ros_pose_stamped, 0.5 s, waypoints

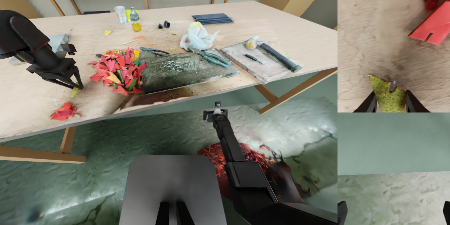R 562 -283 -289, 83 -10 -54, -1 -99 17, 99. L 484 372 23, 0 0 -100, -6 -100 0, 29. Base. Camera 219 23 280, 50 0 -86, 0 -100 0
right_pose: {position: {x: 0.5621, y: -0.2829, z: -0.2891}, orientation: {x: 0.878, y: 0.035, z: 0.472, w: 0.076}}
right_gripper: {position: 0.0992}
left_pose: {position: {x: 0.4845, y: 0.3719, z: 0.0231}, orientation: {x: 1.000, y: -0.031, z: -0.002, w: 0.001}}
left_gripper: {position: 0.0287}
base: {forward: 0.0000, left: 0.0000, turn_left: 0.000}

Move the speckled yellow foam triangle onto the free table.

right_pose: {position: {x: 0.5621, y: -0.2828, z: -0.2890}, orientation: {x: 0.877, y: 0.035, z: 0.473, w: 0.076}}
right_gripper: {position: 0.0998}
left_pose: {position: {x: 0.4966, y: 0.4041, z: 0.0234}, orientation: {x: 0.979, y: -0.202, z: -0.002, w: -0.002}}
left_gripper: {position: 0.0234}
